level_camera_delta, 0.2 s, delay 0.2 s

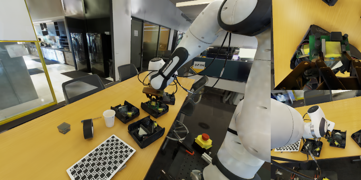R 162 440 744, 10 97 22, -93 1 37, 35. Camera 603, 2 42 91, 100 -4 0

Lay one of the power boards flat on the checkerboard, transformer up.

R466498453488486505465
